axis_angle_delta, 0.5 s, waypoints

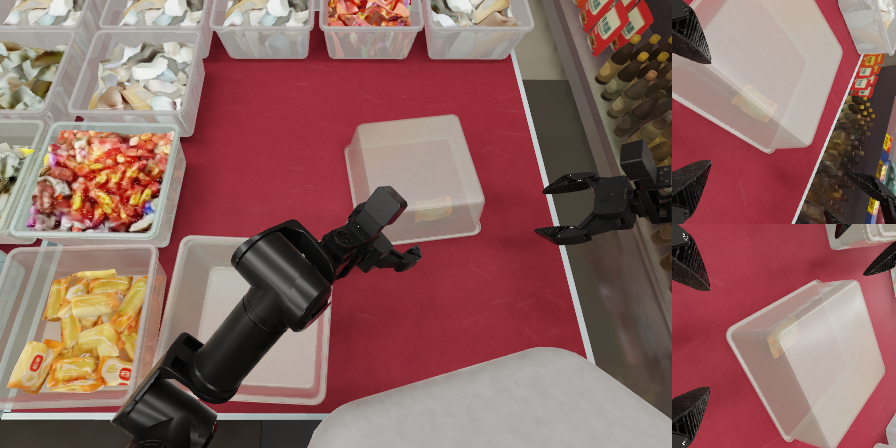R 502 -347 145, 24 62 -74, 93 -38 -1, 92. L 464 -69 145, 49 -59 -64, -77 -63 -1, 92. Camera 152 62 855, 41 0 -91, 0 -100 0

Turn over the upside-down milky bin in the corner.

right position: 1.9 6.9 0.0; rotation: -0.94 0.33 0.03 12.1; gripper: 9.2
left position: 2.2 7.1 0.2; rotation: 0.77 0.64 -0.07 20.6; gripper: 9.2
